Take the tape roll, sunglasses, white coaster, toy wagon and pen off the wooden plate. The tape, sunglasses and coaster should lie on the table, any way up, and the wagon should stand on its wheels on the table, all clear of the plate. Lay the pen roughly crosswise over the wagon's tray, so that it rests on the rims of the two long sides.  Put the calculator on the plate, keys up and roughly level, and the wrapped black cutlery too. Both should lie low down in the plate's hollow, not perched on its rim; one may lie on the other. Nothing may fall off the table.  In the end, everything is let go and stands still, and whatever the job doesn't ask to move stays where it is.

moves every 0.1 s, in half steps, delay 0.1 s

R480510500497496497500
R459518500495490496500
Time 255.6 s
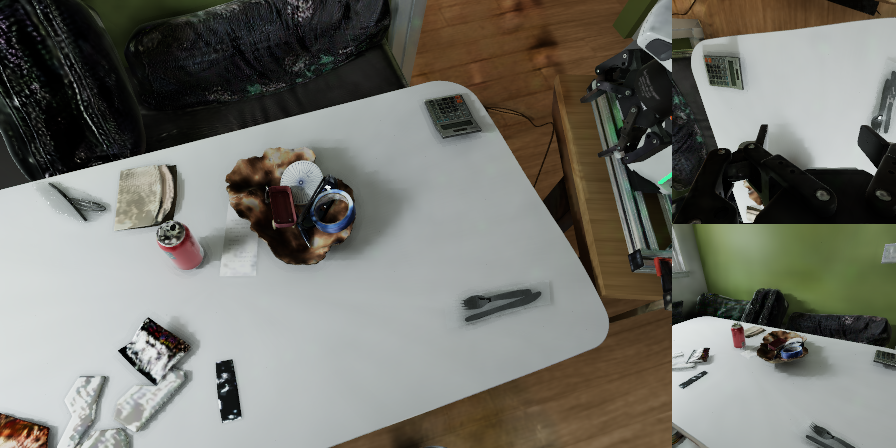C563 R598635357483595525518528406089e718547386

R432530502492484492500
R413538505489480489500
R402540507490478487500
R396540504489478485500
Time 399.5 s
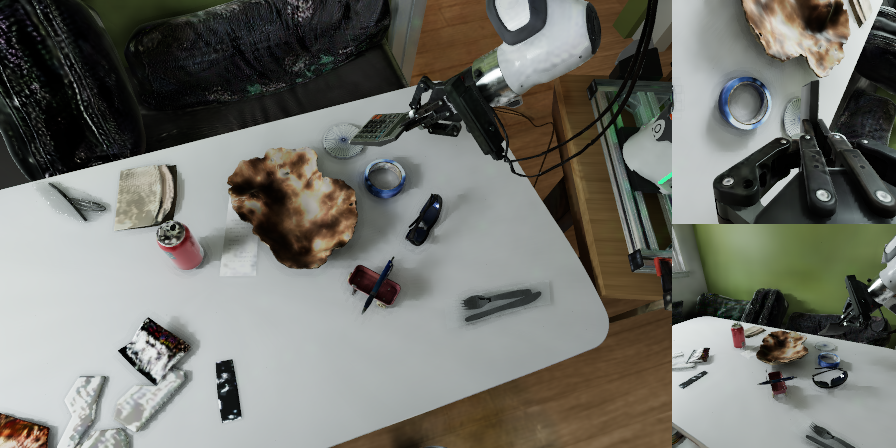C563 R532671390434574510437438546010e643544401

R390474443512462514491
R389476445510462513491
R390476447509464515491
R387476444509464515491
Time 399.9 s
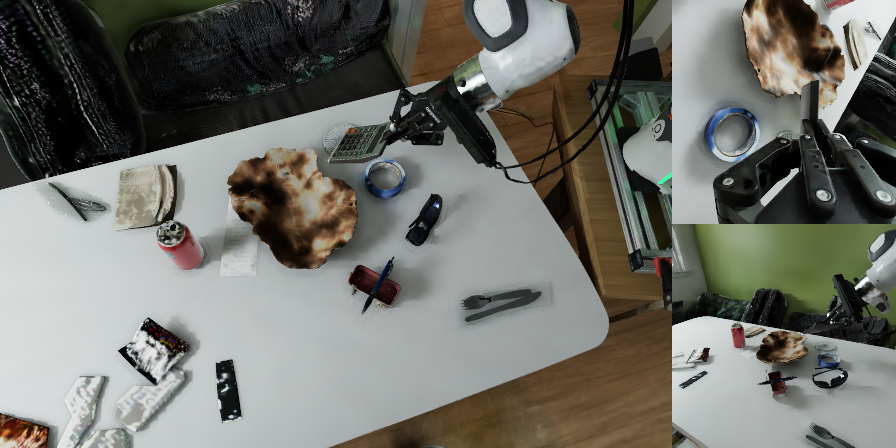C563 R522670380431572499432435533010e637548404

R386476441509462515491
R387476439509462515491
R387490439509464515491
R388504442509466515491
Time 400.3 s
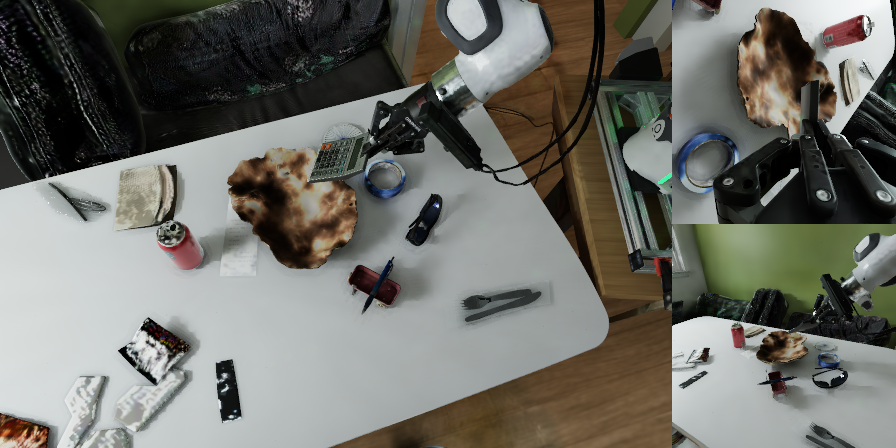C563 R511668371430570487429432518010e629555407

R395514450509470515491
R410532462507480514491
R423542476506488511491
R434544487504494510491
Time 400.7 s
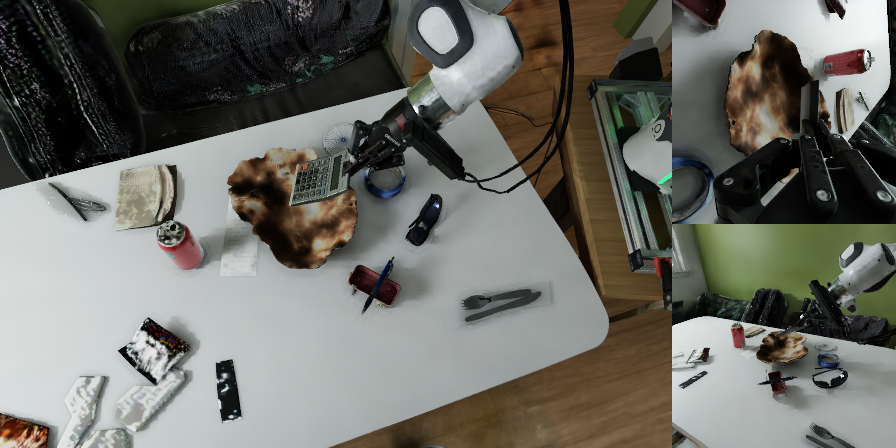C563 R503673363431569479429430507010e620563410

R440536494504496510491e461558525
R444516500505500513491
R445506501505502513491
R445498501505502515491
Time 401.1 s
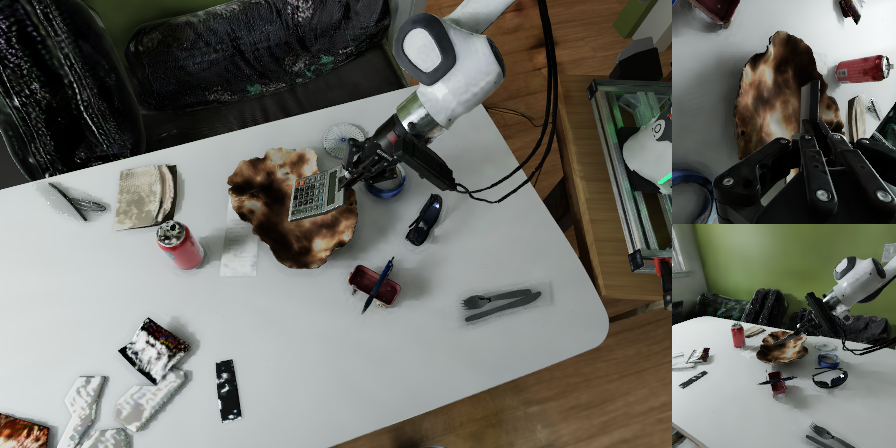C563 R501682362433570476427432505010e615570412

R446494504506504516491
R448494504506504516491
R450494505506504516491e491526522
R452494506506504516491e491526522
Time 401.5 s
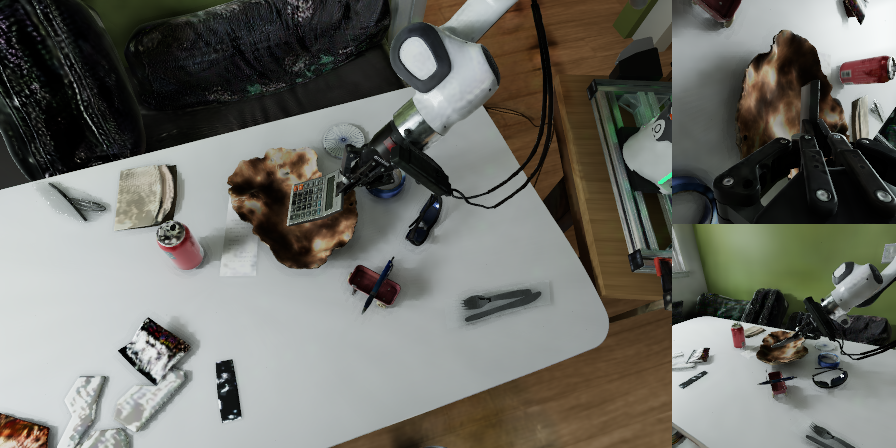C563 R500685361433570476427432505010e613573413

R452494506505504513491
R454492511505504513491
R454484511505506513491
R452478510505506513491
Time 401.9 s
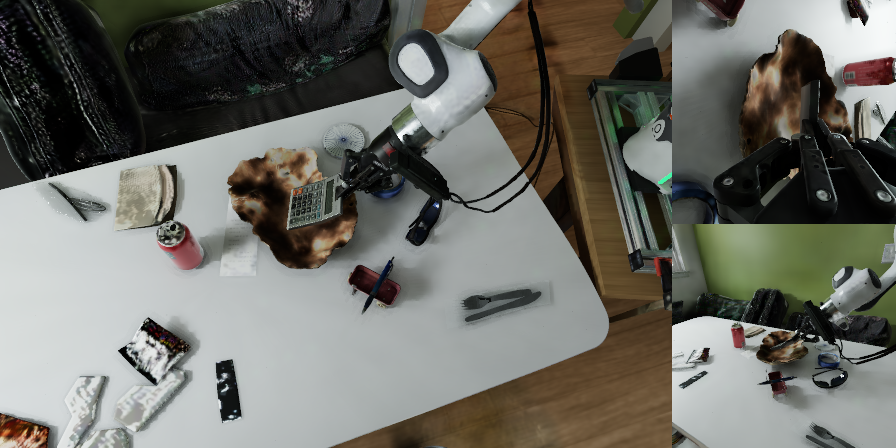C563 R500688360433570475427431504010e612576415

R455474509505506513491
R455472509505506513491
R455474509505506513491
R462478508506504511491
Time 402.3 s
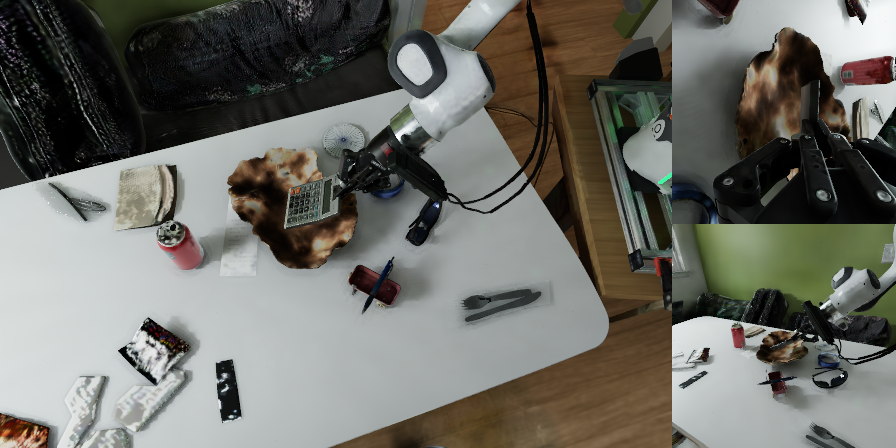C563 R498687361431569476429430504010e612576415

R475488507503504508491
R487496505
R497502503
hold
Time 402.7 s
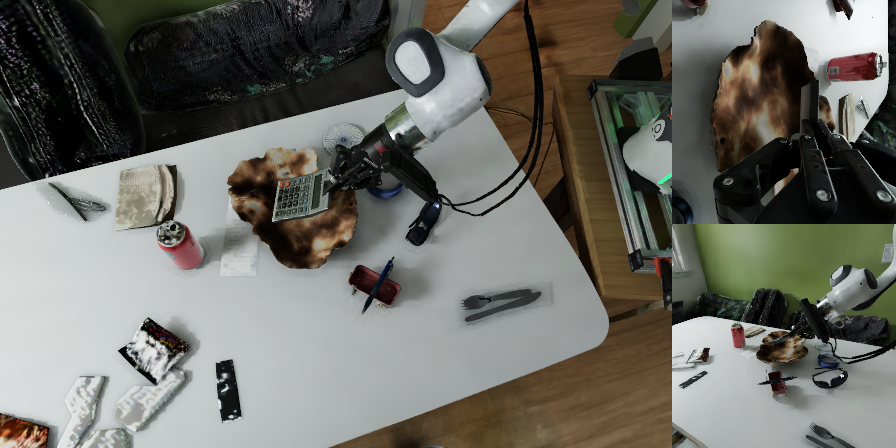C563 R494685361428566479432427504010e612577416

hold
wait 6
R501518498500498500491
R501536498500496500491
R502548496
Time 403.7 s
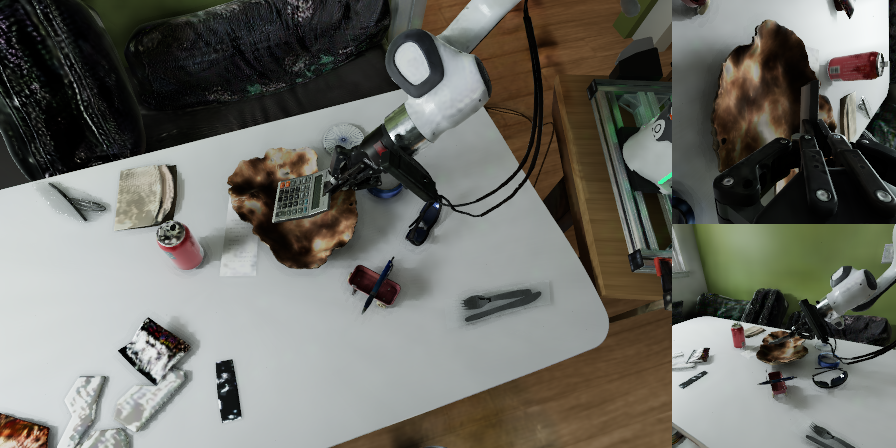C563 R494686361428566479432427504010e611578416

R500552496
R499546497
R499536497
R500530496
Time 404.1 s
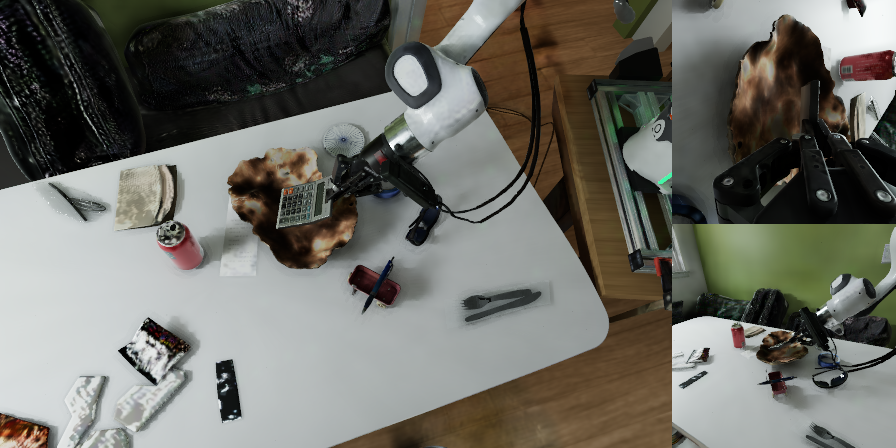C563 R495693361429567478431428504010e610582418

R500528496e494536526
R502530494e495536526
R506534496
R510536496
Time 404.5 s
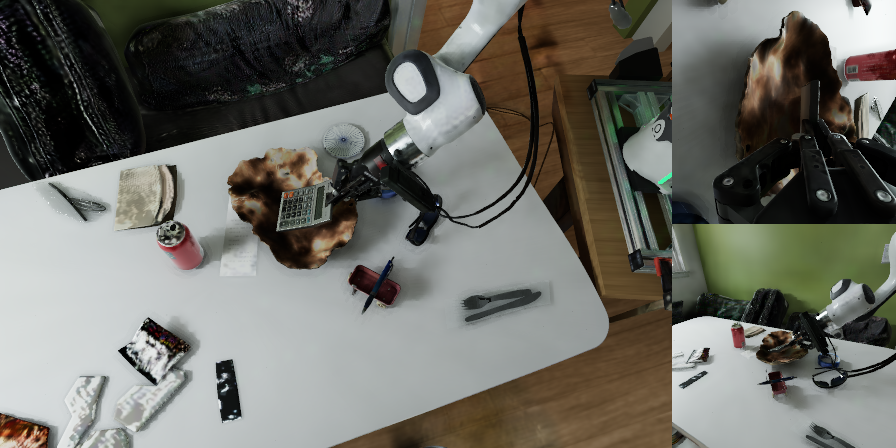C563 R495696361428566478432427504010e609585420

R513534495
R516538494
R518542494
R520546493
